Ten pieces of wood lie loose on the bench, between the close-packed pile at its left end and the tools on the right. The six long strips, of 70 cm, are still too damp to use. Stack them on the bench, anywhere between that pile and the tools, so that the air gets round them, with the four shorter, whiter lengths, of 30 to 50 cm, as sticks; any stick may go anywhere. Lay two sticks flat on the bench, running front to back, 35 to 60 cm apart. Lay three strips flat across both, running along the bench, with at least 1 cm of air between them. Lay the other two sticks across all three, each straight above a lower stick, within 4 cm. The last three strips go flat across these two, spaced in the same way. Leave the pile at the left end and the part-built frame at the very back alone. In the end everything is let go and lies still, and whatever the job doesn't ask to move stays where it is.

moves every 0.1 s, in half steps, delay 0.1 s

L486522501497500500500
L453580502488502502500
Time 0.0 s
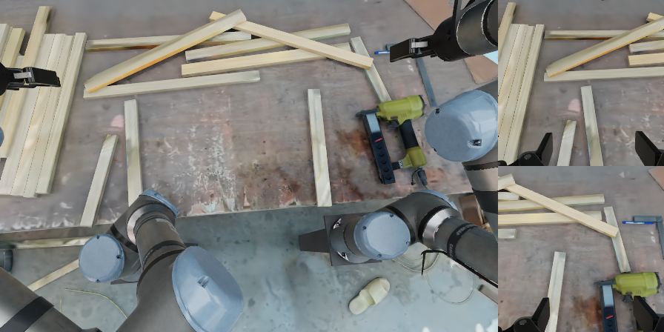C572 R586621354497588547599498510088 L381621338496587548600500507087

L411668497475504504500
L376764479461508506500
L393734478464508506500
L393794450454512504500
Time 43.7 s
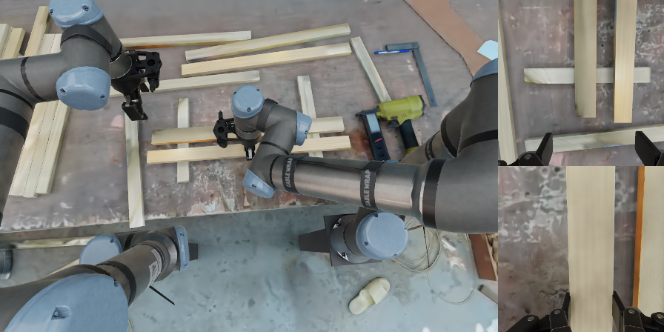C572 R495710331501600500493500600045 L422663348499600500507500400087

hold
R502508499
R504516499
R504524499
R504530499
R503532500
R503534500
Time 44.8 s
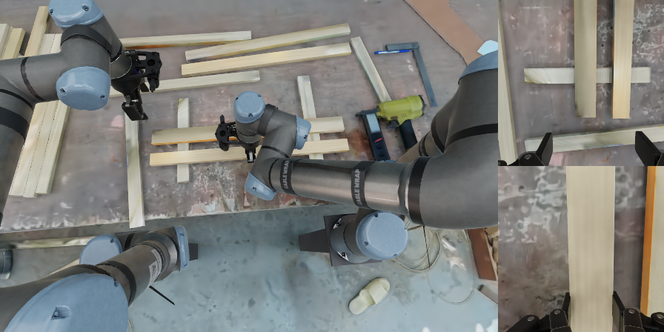C572 R496715331500600500493500600045 L422663348499600500507500400087

R501512502500500500517
R501510502500500500517
R501506502500500500517
R503504500500500500517
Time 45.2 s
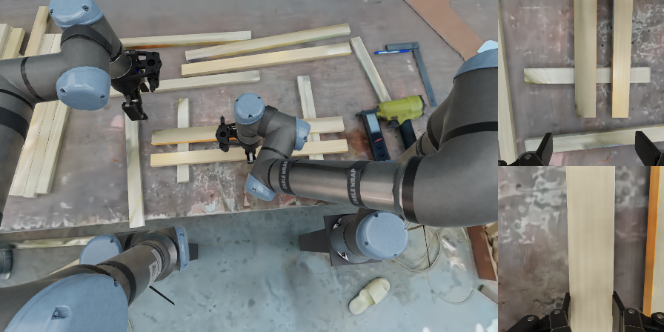C572 R496717331500600500493500600047 L422663348499600500507500400087

R503482500500500500513
R503460500
R516440510
R528424521
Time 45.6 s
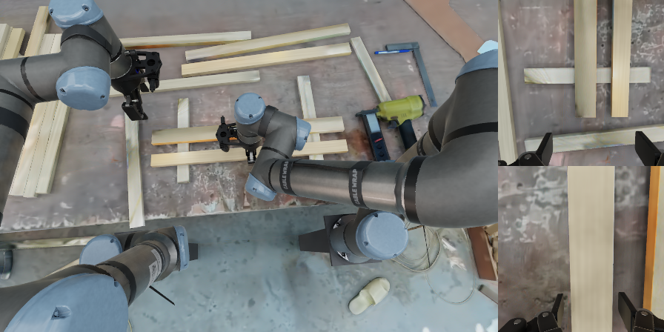C572 R496716331500600500493500600061 L422663348499600500507500400087

R525438521
R521456516
R512474511
R506486508
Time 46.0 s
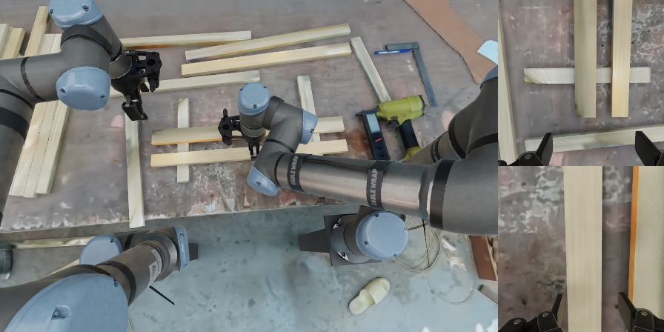C572 R499708333500600500493500600061 L422663348499600500507500400087

R504492505
R501496502
R501496502
hold
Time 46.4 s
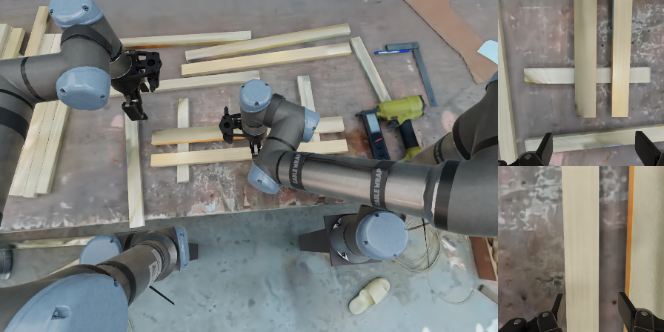C572 R499707334500600500493500600061 L422663348499600500507500400087

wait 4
R501502507500502500500
R508500532500510500500
R519498572500524500500
R538496618500538500500
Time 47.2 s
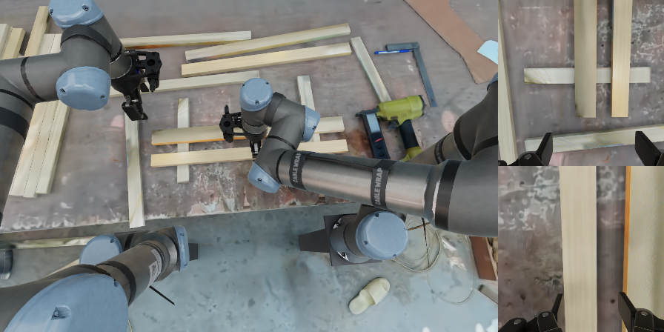C572 R500707335500600500494500600061 L422663348499600500507500400087

R566494668499554498500
R598496711499568498500
R640498747499582498500
R621500698500566500500
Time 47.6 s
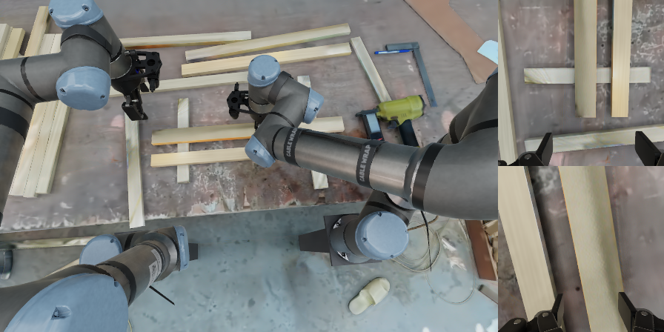C572 R506706353500600500515500599061 L422663348499600500507500400087

R657504715500574500500
R699508725500580500500
R669508678500564500500
R715512691500574500500
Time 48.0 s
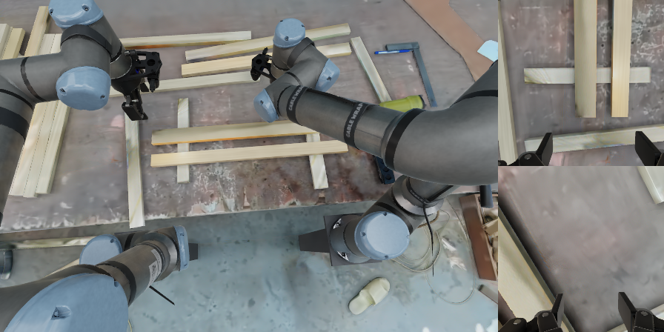C572 R527706383500600500548500588061 L422663348499600500507500400087

R666510636500554500500
R716514650498564501500
R670512609498548501500
R724518622498560501500
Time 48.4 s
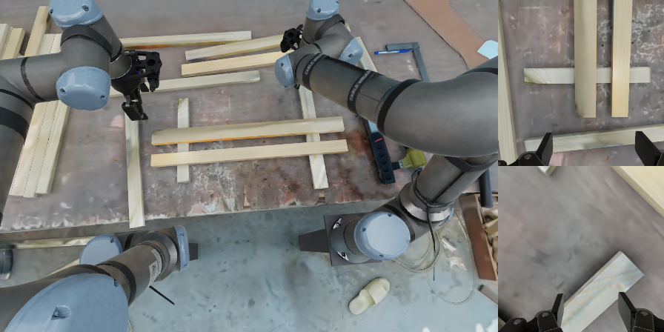C572 R550707402500600500569500573061 L422663348499600500507500400087

R770524622500568500500
R726520596500558500500
R756524589499562498500
R765526571499562498500
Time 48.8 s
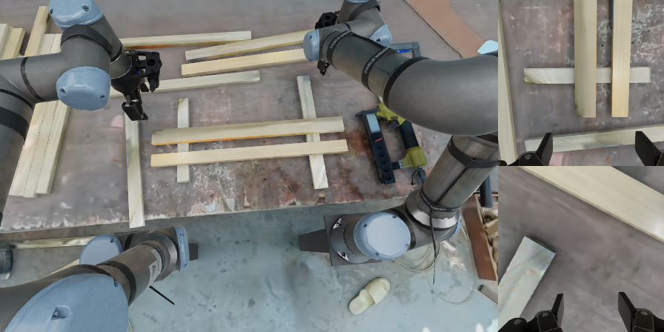C572 R574709414500600500583500556061 L422663348499600500507500400087

R711522551499548498500
R712522540500546500500
R686522527500540500500
R653518518500532500500
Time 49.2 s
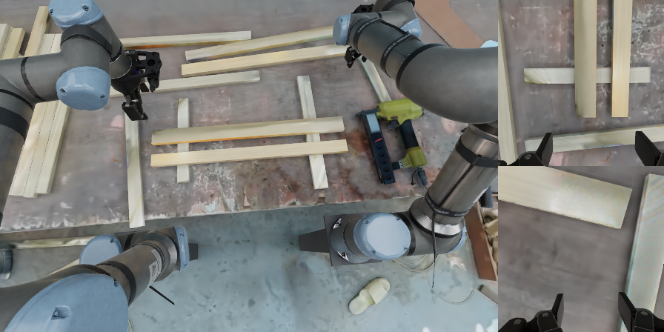C572 R604711422500600500594500534061 L422663348499600500507500400087

R608514510500522500500
R565510504498514501500
R534508501498508501500
R516506500
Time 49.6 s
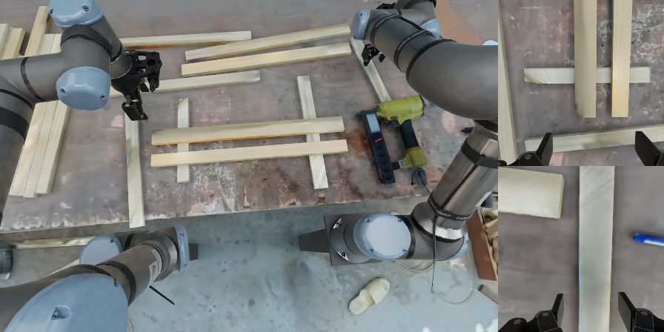C572 R616712423500600500596500526061 L422663348499600500507500400087

R507504499
R504504499
hold
hold
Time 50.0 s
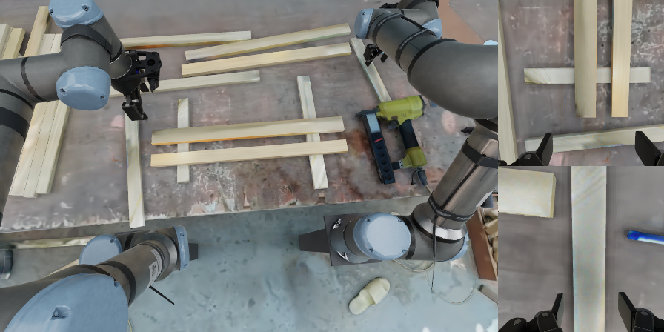C572 R618713423500600500597500525061 L422663348499600500507500400087

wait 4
L500504510
L497516541
L492536583
L490562634500498500500
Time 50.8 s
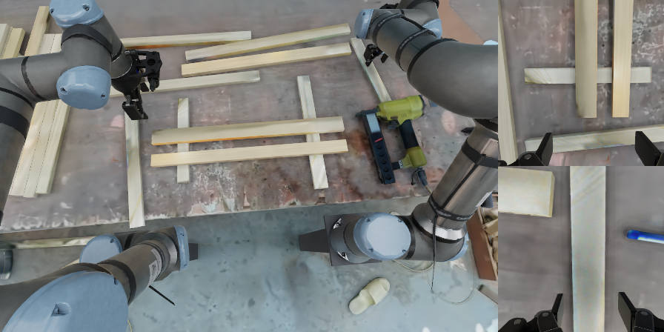C572 R618713423499600500597501525061 L422664349499600500507500400087

L486594678
L486630712500496500500
L489610671
L490636680
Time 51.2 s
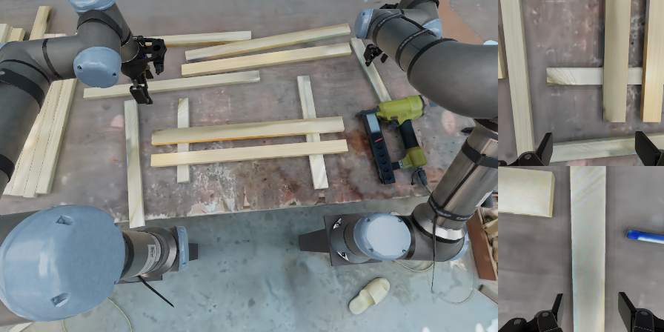C572 R618713423499600500597501525061 L420675372499600500508500400087

L493660680500496500500
L494684684
L496652645
L497654631
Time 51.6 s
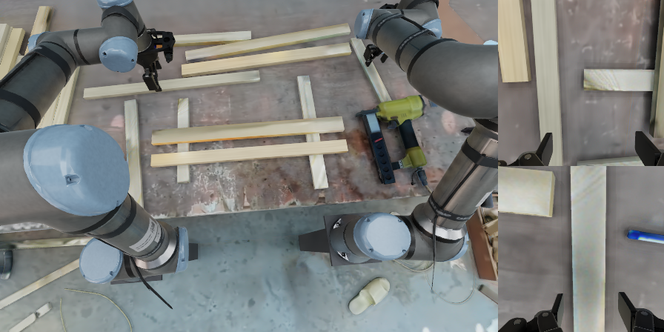C572 R618713423500600500597501525061 L419694393499600500510500400087

L498640607
L501618584500498500500
L500584557
L502554534
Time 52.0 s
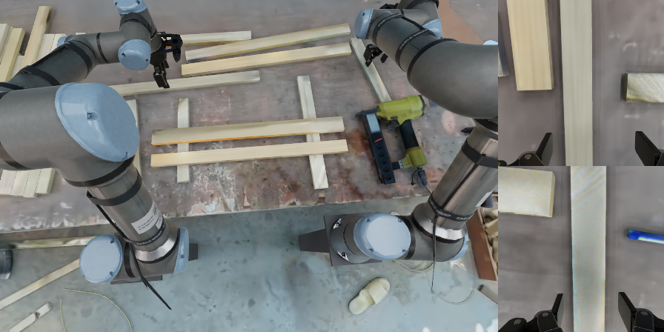C572 R618713423500600500597501525061 L419707403499600500510500401087

L501530517
L500516510
L501508504
L500504503
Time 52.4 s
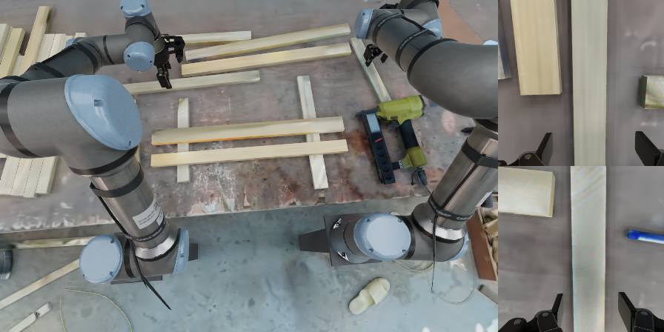C572 R618713423500600500597501525061 L419712406499600500511500401087

hold
hold
hold
hold
L500510500500500500478
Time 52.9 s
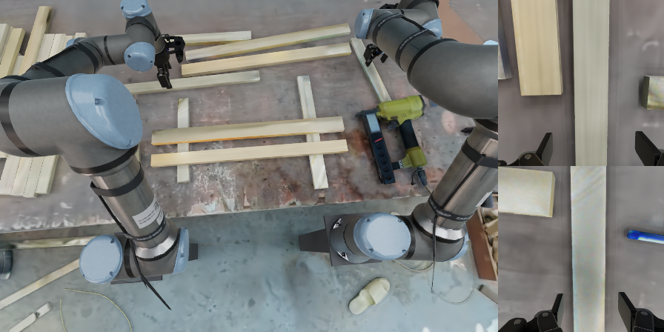C572 R618713423500600500597501525061 L419713407499600500511500401087

L502520499500500500478
L502530499500500500478
L500538497
L500544497500500500491
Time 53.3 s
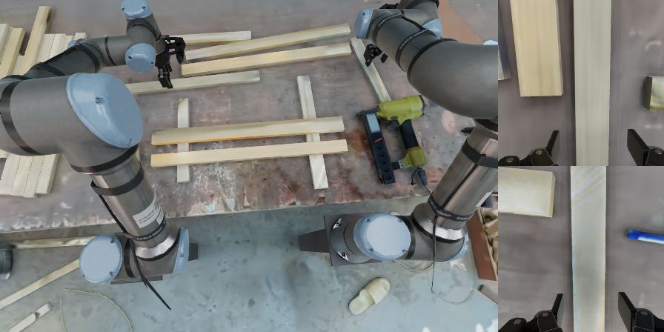C572 R618713423500600500597501525061 L419714407499600500511500401069

L500544497
L500540497
L500534497
L500524497500500500489
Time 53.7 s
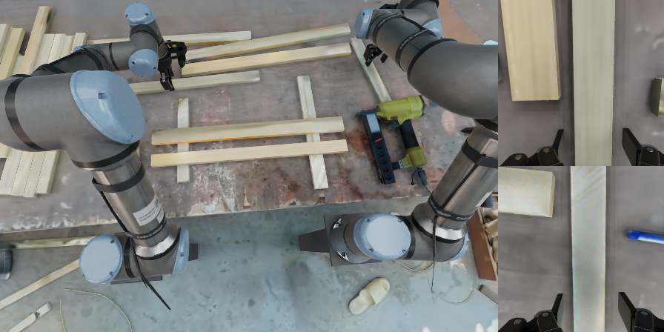C572 R618713423500600500597501525061 L419719407499600500511500401065

L500514497500500500489
L500508497500500500480
L500504497500500500480
L500502497500500500460
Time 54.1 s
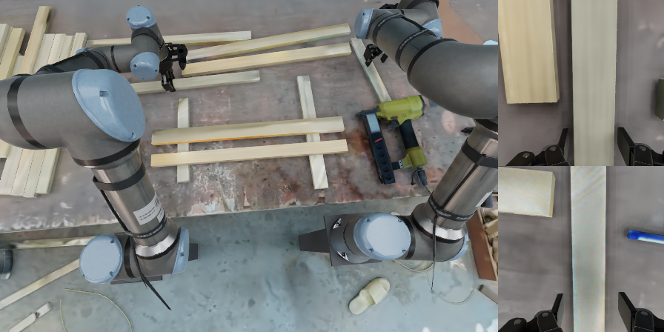C572 R618713423500600500597501525061 L419721407499600500511500401055

L500502497500500500460
L499500498500500500460
L500498500500500500460
L500484500500500500460
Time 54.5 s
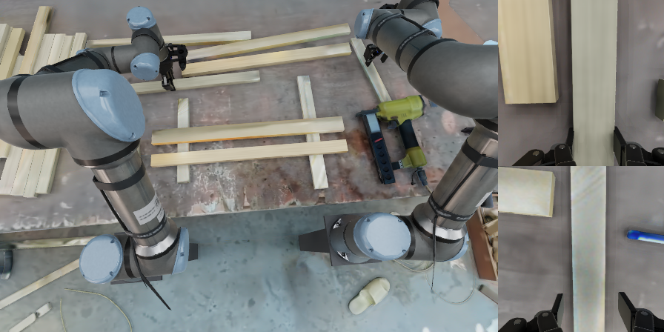C572 R618713423500600500597501525061 L419722407499600500511500401043

L500472500500500500460
L509444495499500498460
L516418495
L517426496
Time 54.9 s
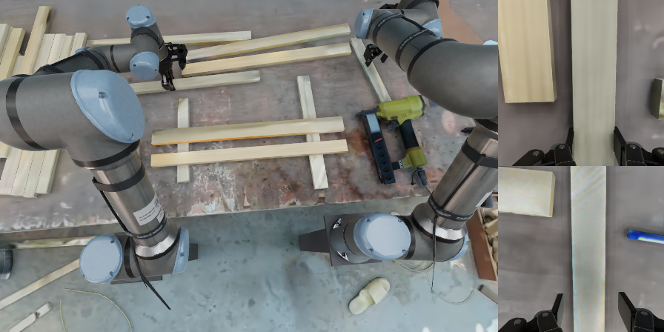C572 R618713423500600500597501525061 L419720406499600499511499401043

L513442497
L507462499
L504476502
L501484502
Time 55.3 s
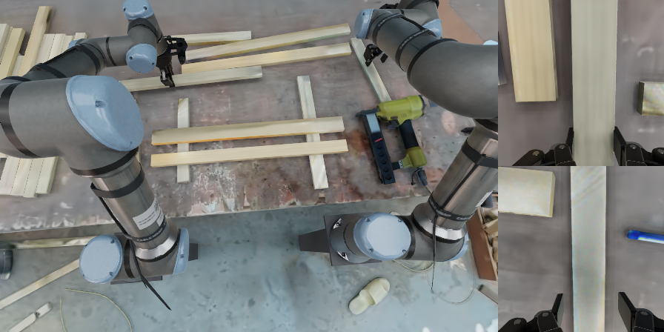C572 R618713423500600500597501525061 L421713405500600499511499401043

L501490502
L500494503
hold
hold
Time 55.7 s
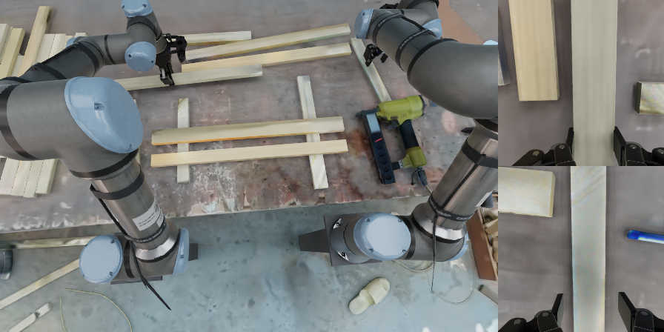C572 R618713423500600500597501525061 L421711406500600500511500401043

hold
L500504500
L500504500
L500504500
L499504498
L499504498
L500504497
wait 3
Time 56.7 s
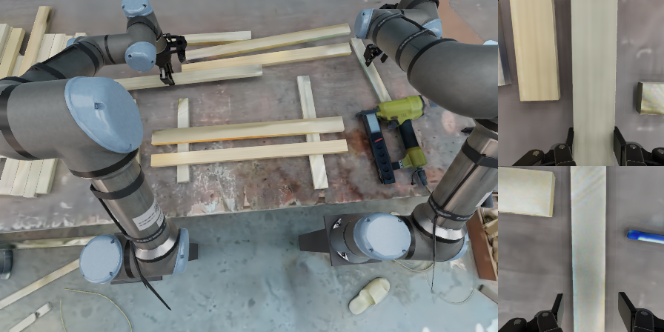C572 R618713423500600500597501525061 L421711406500600500511500401043

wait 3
L535498495
L622498473
L739498436501504502490
L723498439
L799496393
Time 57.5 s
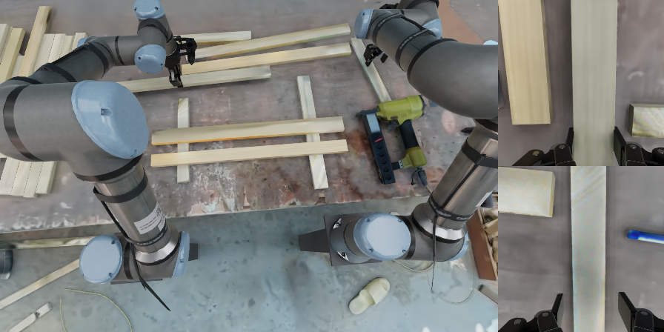C572 R618713423500600500597501525061 L433712403500600499510499401043

L729496411
L775496369500504500490
L706496396
L723496369
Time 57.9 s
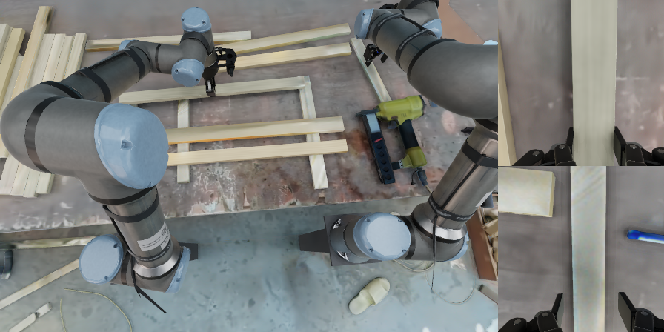C572 R618713423500600500597501525061 L465712391499600500509500400043

L690496378
L641498404
L592496436
L550496463
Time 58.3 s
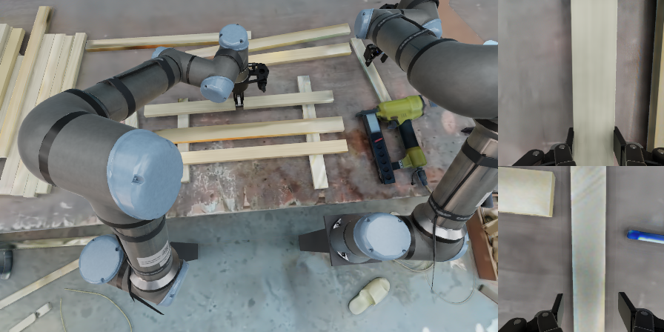C572 R618713423500600500597501525061 L488712377499600499508499400043

L525496483
L512496493
L506496498
L503496500
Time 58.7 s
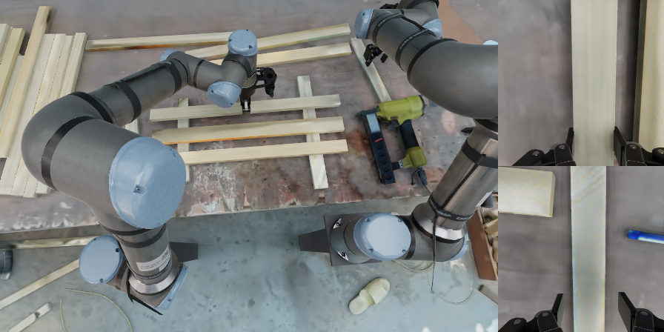C572 R618713423500600500597501525061 L492712374499600499508499400043

L500498500
hold
hold
hold
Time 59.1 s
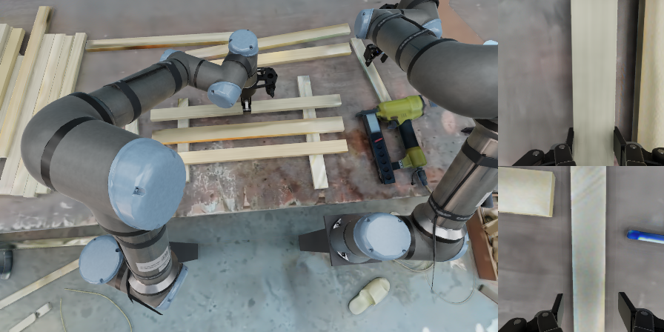C572 R618713423500600500597501525061 L492711374500600500508500400043

hold
R498510501
R498522501
R498532501
R500540500
R499544498 L501508502
R499546498 L500518503
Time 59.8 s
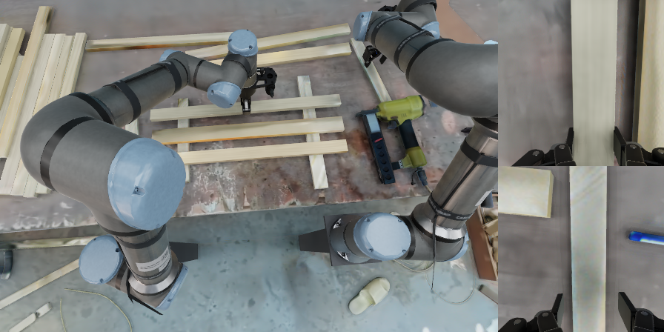C572 R618716424500600500597500525061 L492711374500600500508500400043

R499542498 L500526503
R499536498 L500534500
R499526498499500498493 L500534500
R499518498499500498493 L500532500
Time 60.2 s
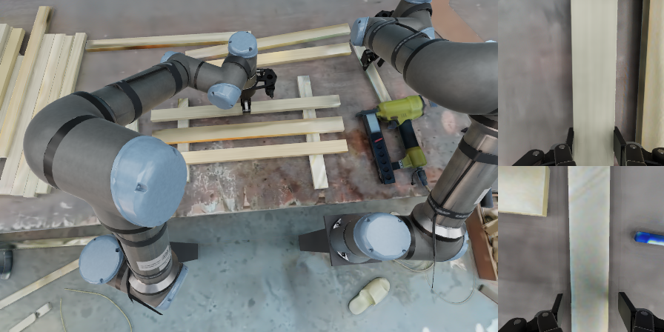C572 R618720424500600500597500525061 L492713374500600500508500400043

R499510498499500498484 L500526500
R499506498500500500484 L500520500
R499504498500500500460 L500514500500502500517
R499504498500500500460 L500510500500502500517
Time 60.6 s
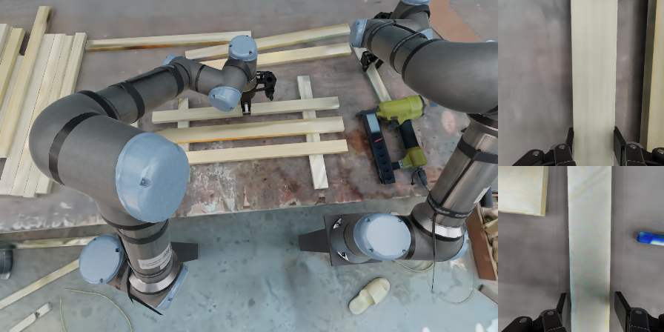C572 R618721424500600500597500525046 L492717374500600500508500400043

R499502498500500500460 L500508500500502500517
R499500498500500500460 L500506500500500500517
R497486513500500500460 L500492497500500500515
R493472526500500500460 L500478497
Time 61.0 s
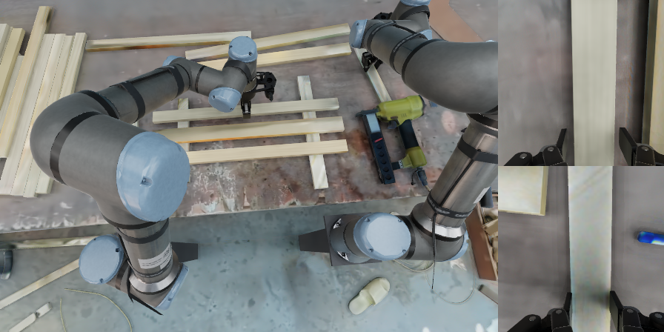C572 R618722424500600500597500525042 L492717375500600500507500400059

R493436526500500500460 L477442488
R495404522 L457406478
R497386515 L428384468500500500508
R498372510 L404376457500500500508
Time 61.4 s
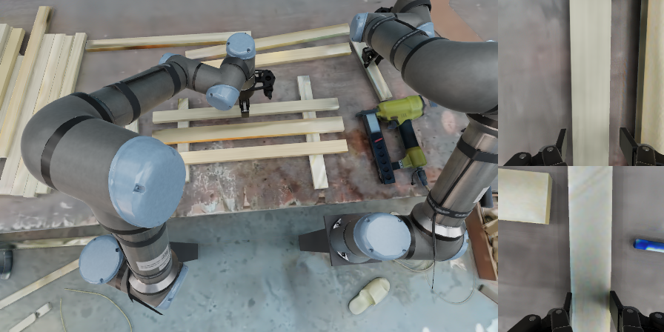C572 R617717426500600499597500525042 L490712373500600500507500400060

R499370506 L389376448500500500508
R500372503 L378378444500500500508
R501372502 L374380442
R501400502 L404408454
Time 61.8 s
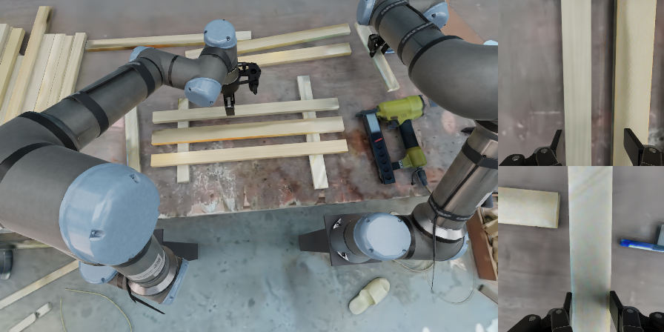C572 R617702427500600499597500525042 L477697368500600500507500400068

R501402502 L403410452
R501428502 L431436466
R501448502 L453454476
R501466502 L473472486
